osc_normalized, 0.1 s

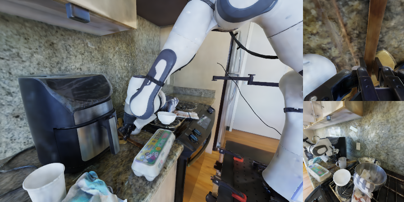R 654 103 19, 29 0 -96, 1 100 1, 19. Camera 218 524 385, 53 -81 -26, -84 -55 1

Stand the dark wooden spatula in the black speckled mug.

[-0.002, -0.023, 0.032, 0.006, -0.030, -0.051, 1.00]
